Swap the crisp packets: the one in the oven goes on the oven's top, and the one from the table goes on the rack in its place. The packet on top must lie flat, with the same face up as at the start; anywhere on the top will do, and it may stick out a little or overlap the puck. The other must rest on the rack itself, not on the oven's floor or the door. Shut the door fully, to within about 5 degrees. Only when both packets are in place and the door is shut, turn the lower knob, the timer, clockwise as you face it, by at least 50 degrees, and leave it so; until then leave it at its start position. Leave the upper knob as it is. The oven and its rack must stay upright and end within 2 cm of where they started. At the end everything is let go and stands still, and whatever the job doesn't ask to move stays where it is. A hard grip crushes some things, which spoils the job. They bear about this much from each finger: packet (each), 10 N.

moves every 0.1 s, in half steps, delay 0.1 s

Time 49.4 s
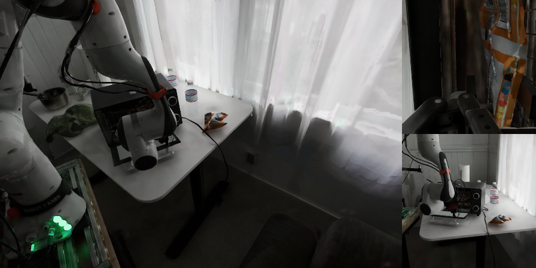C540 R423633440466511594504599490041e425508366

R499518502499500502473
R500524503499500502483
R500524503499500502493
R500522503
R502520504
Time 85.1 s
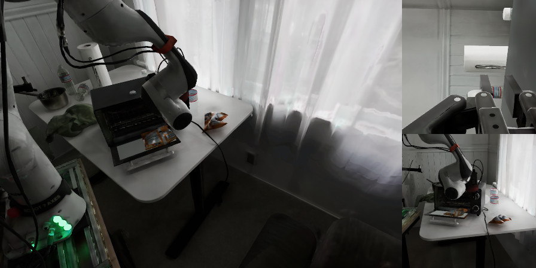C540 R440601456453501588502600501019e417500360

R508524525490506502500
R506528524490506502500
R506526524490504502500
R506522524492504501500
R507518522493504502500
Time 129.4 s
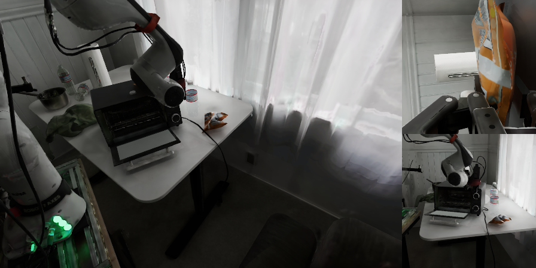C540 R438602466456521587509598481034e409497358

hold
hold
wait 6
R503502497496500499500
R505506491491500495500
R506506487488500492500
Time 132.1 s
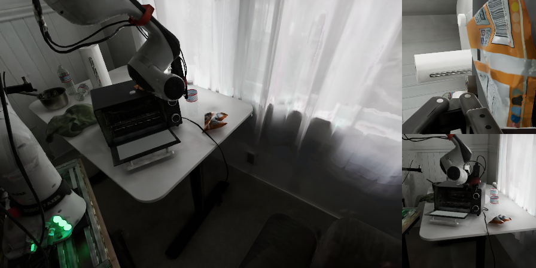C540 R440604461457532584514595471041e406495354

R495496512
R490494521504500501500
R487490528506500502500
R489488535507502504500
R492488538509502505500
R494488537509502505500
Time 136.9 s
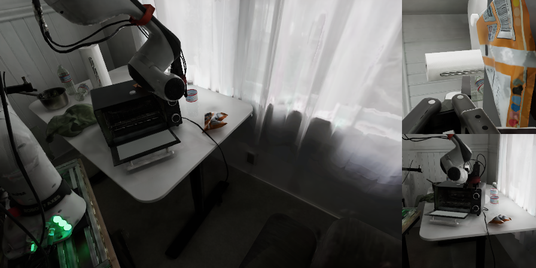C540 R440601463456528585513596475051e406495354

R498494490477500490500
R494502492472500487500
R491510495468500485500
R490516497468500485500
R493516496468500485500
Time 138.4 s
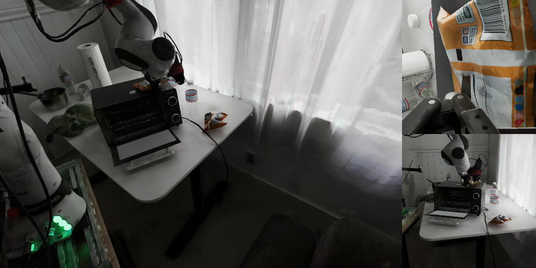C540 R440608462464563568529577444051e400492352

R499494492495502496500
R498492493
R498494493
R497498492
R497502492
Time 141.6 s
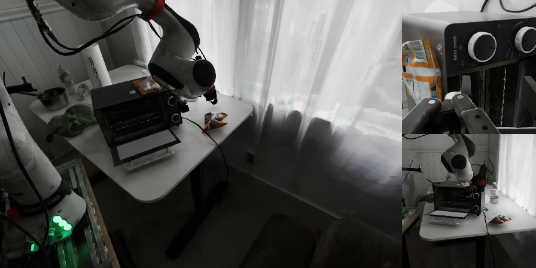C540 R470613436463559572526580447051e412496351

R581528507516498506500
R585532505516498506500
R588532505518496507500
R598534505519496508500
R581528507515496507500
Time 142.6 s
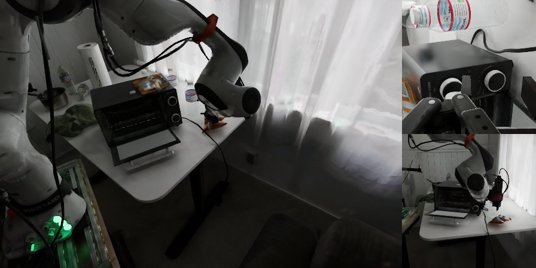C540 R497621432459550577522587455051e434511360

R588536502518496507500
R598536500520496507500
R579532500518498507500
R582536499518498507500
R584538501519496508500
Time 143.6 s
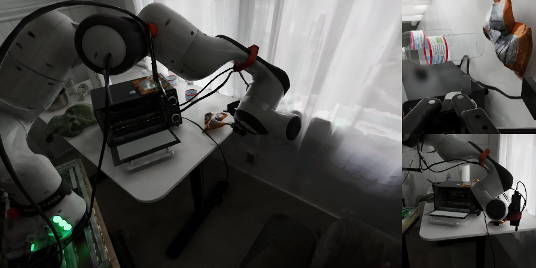C540 R522633428457541580520591463051e454536360

R536558513515498510500
R525554511512498508500
R515546510510498506500
R509540511510498506500
R507536511510500506500
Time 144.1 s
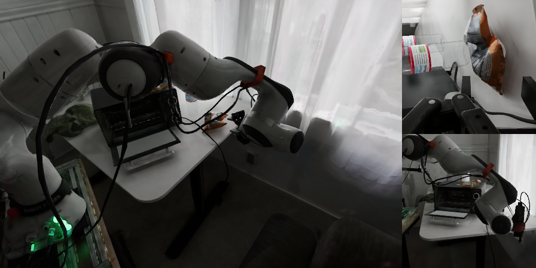C540 R526644430456539581518592466051e459549359

R506532508510500506500
R508522507510502506500
R508518507512502505500
R508518507512502505500
R508520507510502503500
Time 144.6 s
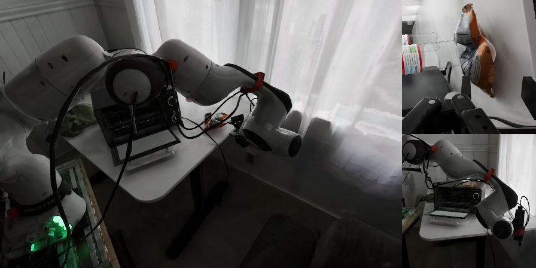C540 R525648431455539580518592466051e460553360

R508522507510502503500
R508522507510502503500
R510518506510502503500
R510512506510504503500
R512508505511504502500
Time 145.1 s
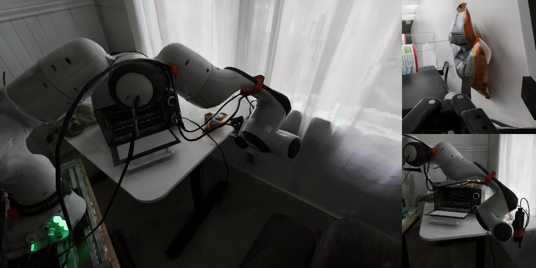C540 R525651431454539580518592466051e461555360

R510506503511504502500
R510506503511504502500
R509506502510502503500
R504506501509502502500
hold
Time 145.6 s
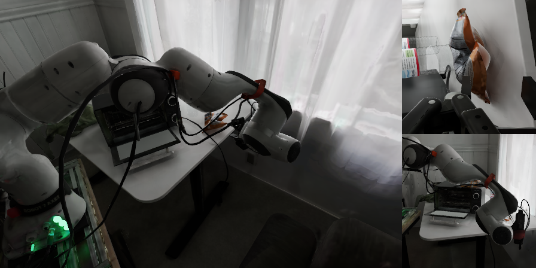C540 R526652432455536582516593468051e461557359

hold
R496494502
R499494502
R497496500
hold
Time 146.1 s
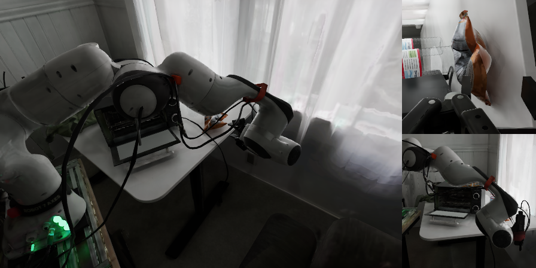C540 R527652432455533583516594471051e462559358

hold
hold
hold
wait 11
R493504515498500499488
R485510532498500499488
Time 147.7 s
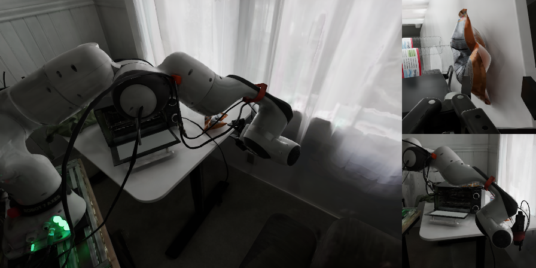C540 R526652432455533583516594470049e462559358

R478516550497500497491
R477520557
R487518546
R492512540
R497508534500506497500
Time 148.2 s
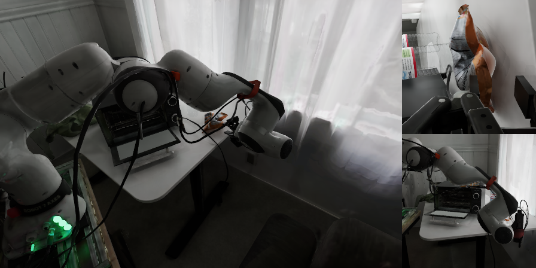C540 R521655439452535581516594469038e460559362

R502504525500506497500
R502502525501506498500
R501500527501506498500
R501502530501508498500
R503502527501508498500
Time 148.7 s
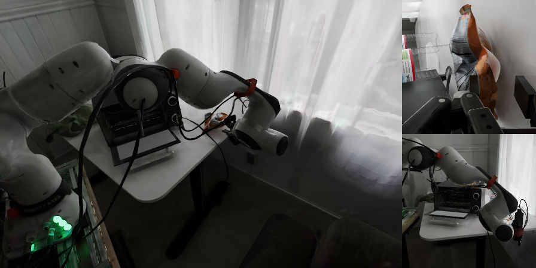C540 R519655443452535580517594469038e460558364

R502502525501508498500
R502500525501506498500
R502500525501506498500
R502500525501506498500
R506502521501508498500
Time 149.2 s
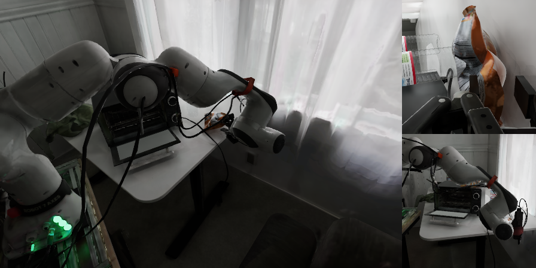C540 R517655446452535580517594469038e459558366

R508502515501508498500
R509500511501508498500
R511500509501506498500
R511500509500506497500
R512500510500506497500
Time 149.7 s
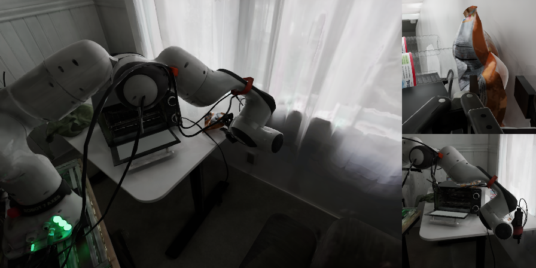C540 R517656447453535581516594469038e459558366

R508498509
R505498507
hold
hold
hold
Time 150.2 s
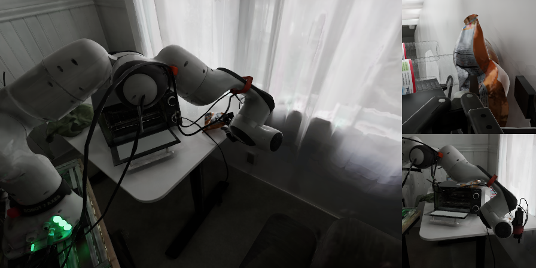C540 R518656448455536582517593468038e458557366

hold
hold
hold
hold
hold
R500500500501500498479
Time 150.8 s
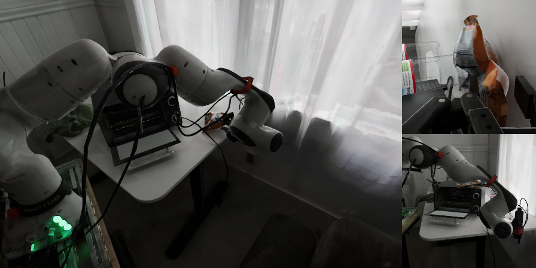C540 R518655448455536582516593468038e459557366

R500500500501500498479
R500500500500500500482
R500500500500500500492
hold
hold
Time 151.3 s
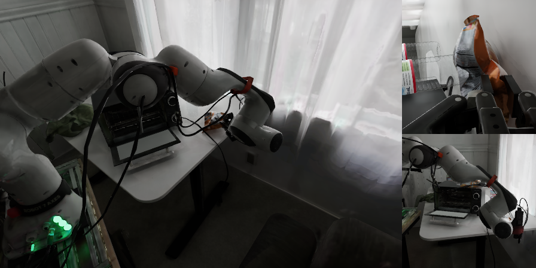C540 R518655448455536582517593469017e459557366

hold
hold
hold
hold
hold
hold
hold
hold
hold
R500500500500500500505
R500500500500500500505
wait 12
R500500500500500500494
R500500500500500500494
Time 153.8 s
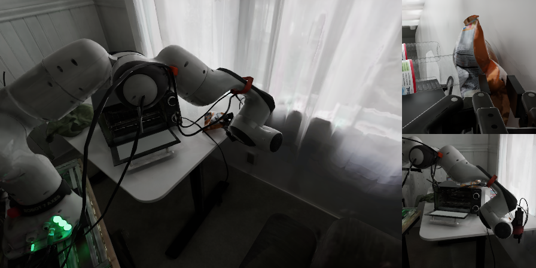C540 R518655448455536582517593469021e459557366

hold
hold
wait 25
R499502502500500500505
R497502503500500500505
R497502503
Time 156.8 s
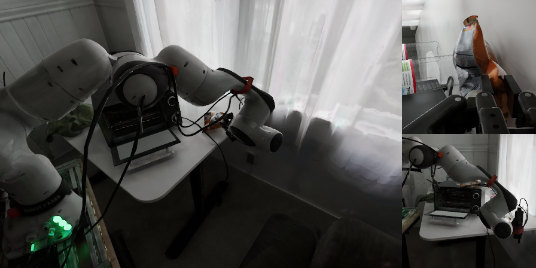C540 R518655448455536582517593469020e459557366

hold
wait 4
R500502503500500500495
R500502503500500500495
hold
hold
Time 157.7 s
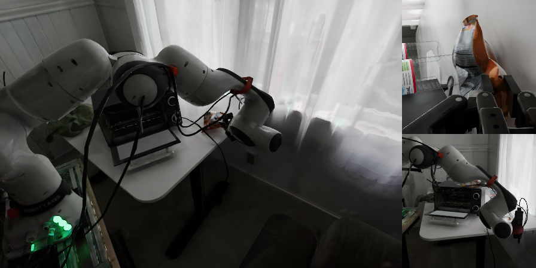C540 R518656449455535582517594469017e459557366

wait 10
R499502502500500500505
R500502503500500500505
R499502502
hold
hold
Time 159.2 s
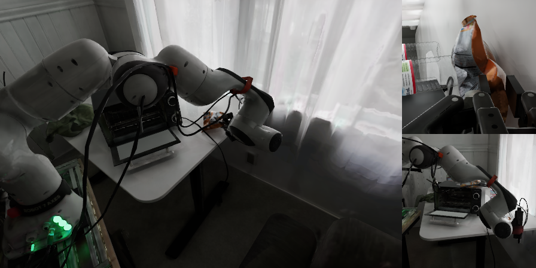C540 R518656449455536582517593469022e458557366

hold
R500502500500500500493
R500502500500500500493
R500500500500500500495
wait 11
R500498500500500500516
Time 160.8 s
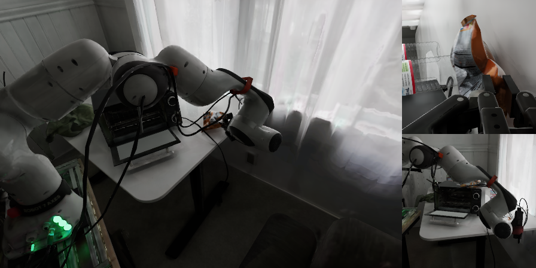C540 R518656449455535582517593469015e458557366

R500496500500500500516
R498494506504500501513
R495490509507500504500
R493486515510500506500
R491486513515500507500
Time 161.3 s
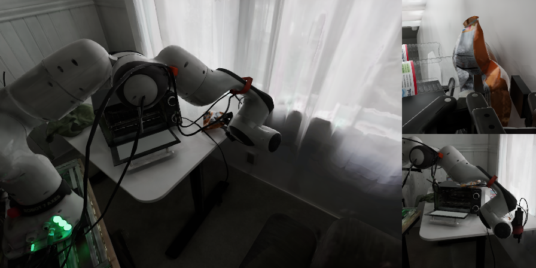C540 R517655450455534583516594470031e458557367

R493488508512498508500
R497488500509498505500
R498488496507498504500
R501486496507496504500
R501486496507496504500
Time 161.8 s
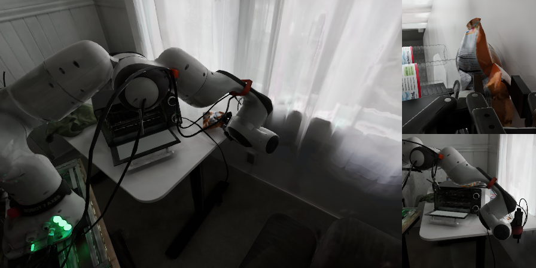C540 R516656452456532584514595472031e459558366

R498486496507496504500
R501490496506498502500
R503494497
hold
hold
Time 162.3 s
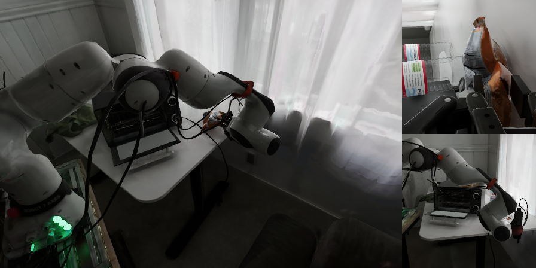C540 R516654451454528584513596475031e459559365

hold
hold
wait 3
R497500503
R495498506503500503500
R496492505507500504500
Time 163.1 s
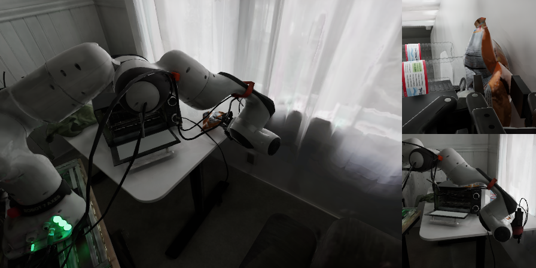C540 R516654451454528584513596476031e459560365

R497488503512500508500
R500484500515500507500
R503484497516500509500
R504490495512500505500
R504494498507500504500
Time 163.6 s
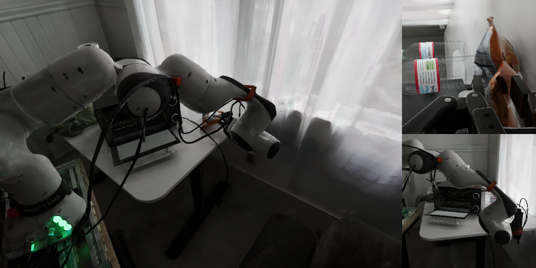C540 R516651452453520586509598482031e460562364

hold
hold
hold
hold
hold
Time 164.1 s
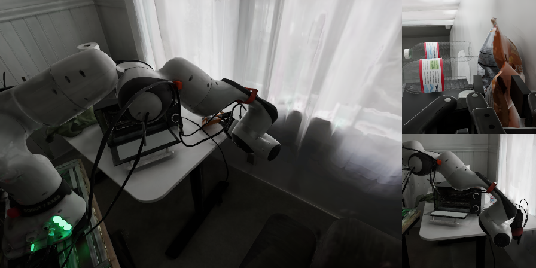C540 R516651452453517586508598485031e461563363

hold
hold
R497504503497500500505
R495506506494500498505
R494510510493500496500
R491514513488500495500
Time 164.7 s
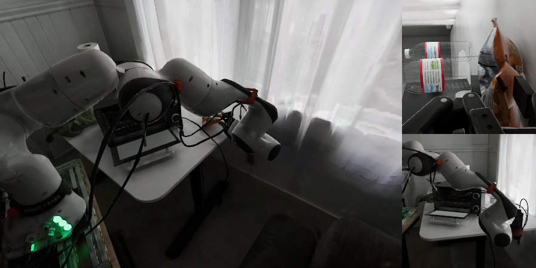C540 R516651452453517586508599485036e461563363

R492514512488500495500
R495514509488502495500
R499512504488502495500
R500510500490502497500
R500510500490502497500
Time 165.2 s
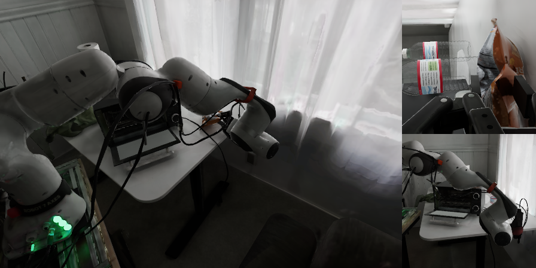C540 R515651454452518586509598484036e460563364

R500510500490502497500
R498508499491502498500
R494502498494500498500
R494500495
R494498495
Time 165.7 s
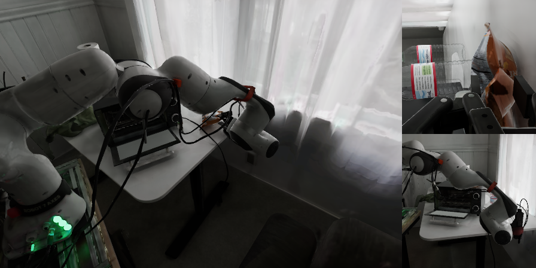C540 R516653455453521586510598481036e460563365

R494498495
R495500496
hold
hold
hold
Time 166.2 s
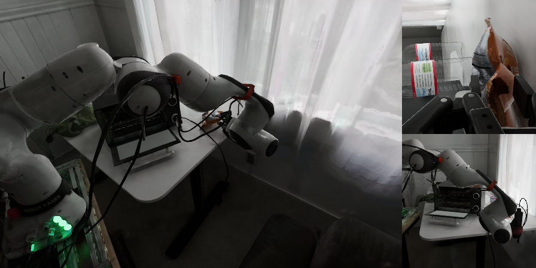C540 R515652454453522586510598480036e460561365

hold
hold
R502500501501500498487
R502500501501500498487
R502500501500500500491
hold
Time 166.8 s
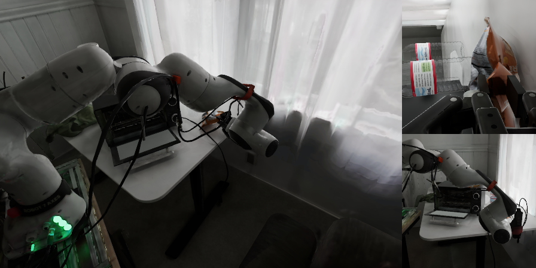C540 R515652454453522586510598480023e460561365

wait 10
R502500501500500500505
R502500501500500500505
hold
hold
hold
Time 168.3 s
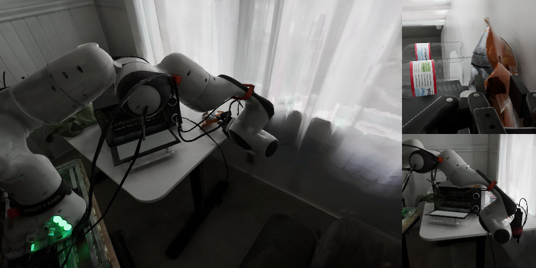C540 R515652454453522586510597480029e460561365

hold
hold
hold
hold
hold
hold
hold
hold
hold
R500502500500500500493
R500502500500500500493
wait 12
R502500501500500500505
R502500501500500500505
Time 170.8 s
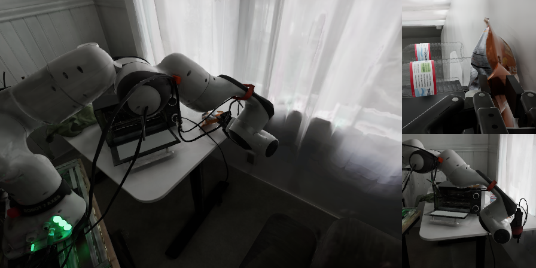C540 R515653454453522586510597480022e460561365

hold
hold
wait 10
R498498499500500500494
R498498499500500500494
hold
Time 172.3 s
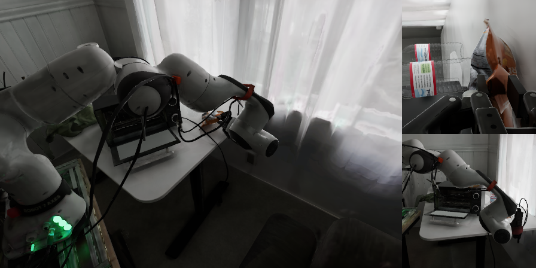C540 R515653454453522586510597480023e460561365

hold
hold
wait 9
R498498499500500500511
R498498499500500500511
R498498499500500500508
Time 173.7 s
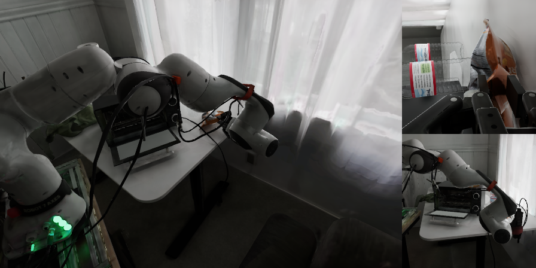C540 R515653454453522586510597480027e460561365

R498498499
R498498499
R498498499
R498498499
R498500499
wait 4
R500498500493500496500
R498498499487500491500
R498498499479500487500
R497498500473500485500
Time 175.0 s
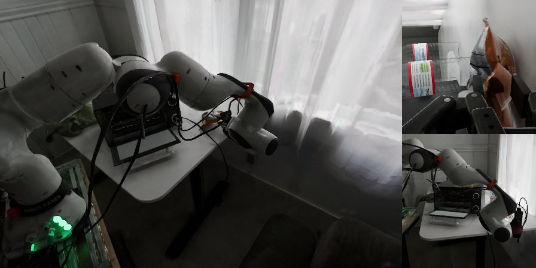C540 R515652454454525585512597478032e459559366

R496500499470500485500
R494500498470500485500
R495502496470502485500
R494502495472502487500
R497502495479502490500
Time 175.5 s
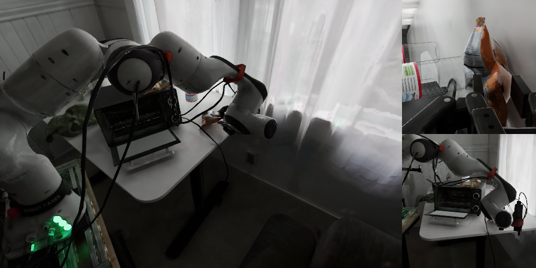C540 R515652454456543579521590463032e455550370

R497502495485502495500
R498504496493502499500
R501508496
R503508497
R504508501
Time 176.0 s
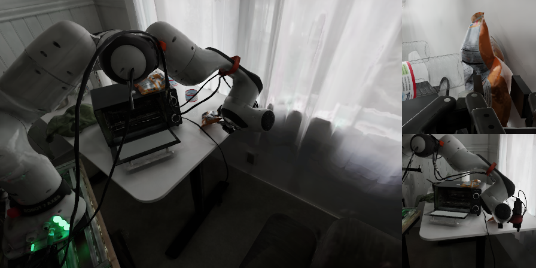C540 R513651453458549576524587457032e453545372

R505504504
R505504504
R503502505
R503502505
R503500503
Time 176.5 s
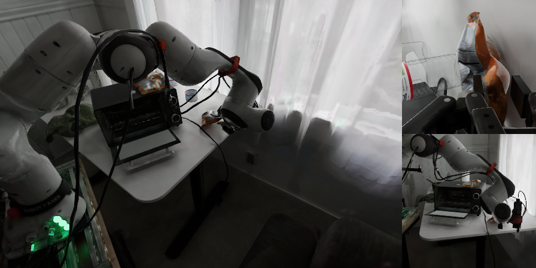C540 R514652453458550576523587456032e452545372

R504500501
R504500501
R504500501
R503500503
R503500503
R503500503
R503500503
R503500503
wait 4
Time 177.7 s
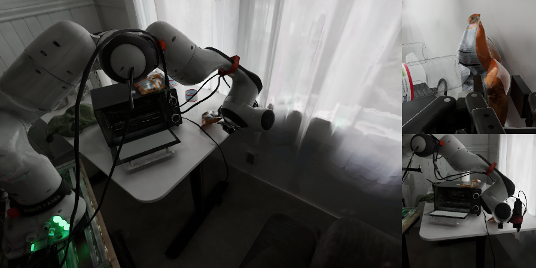C540 R514652453458550576524587456032e452545372

R500502503
R499502502
R499502502
R497502503
hold
hold
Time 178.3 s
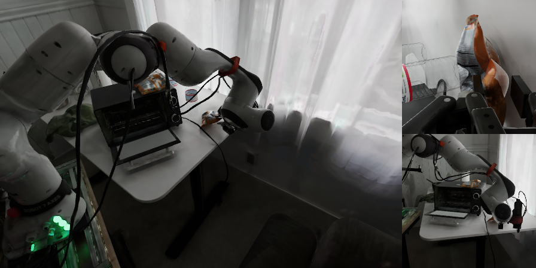C540 R514653453458550576523587456032e452546372

hold
hold
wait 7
R500498500500500500483
R500498500500500500483
R500498500500500500487
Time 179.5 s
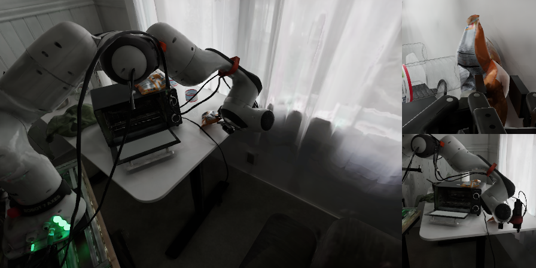C540 R514653454458550576523587456023e452546372

hold
hold
hold
R498500499500500500505
R498500499500500500505
hold
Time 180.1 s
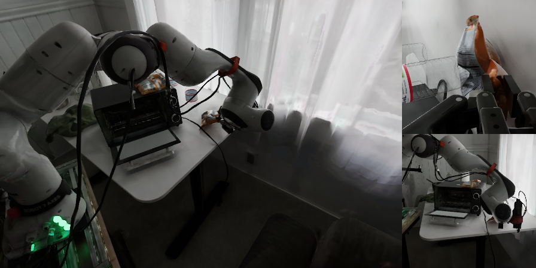C540 R514653454458550576523587456018e452546372

hold
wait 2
R498500499500500500494
R498500499500500500494
R498500499500500500495
hold
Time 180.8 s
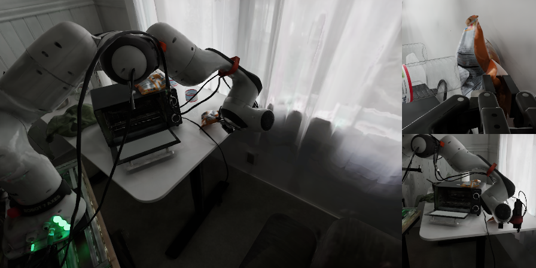C540 R514653454458550576523587456014e453546372

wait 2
R501496496503500503500
R502494494509500505500
R506492487515500507500
R510492479518500510500
R515494473519500508500
R518496476519498506500
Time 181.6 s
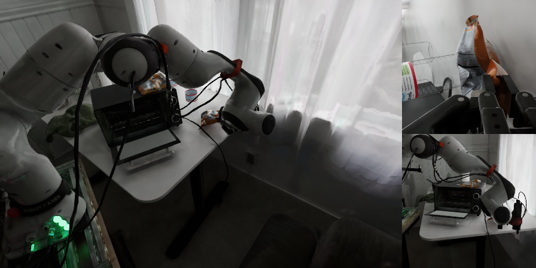C540 R514652452457545578520589459014e454547371

R518496482517498504500
R515498489514498502500
R515498492513496503500
R515498492513496503500
R515498492513496503500
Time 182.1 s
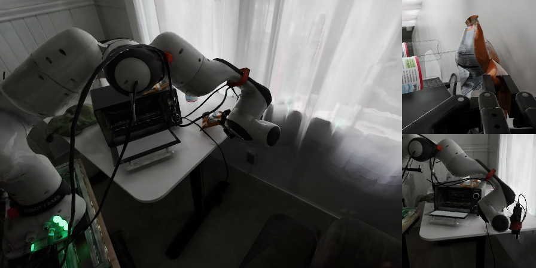C540 R516651447456539581516592465014e456549367

R514498493510498501500
R510498498508498499500
R507498501507498498500
R505496504507498498500
R505496504507498498500
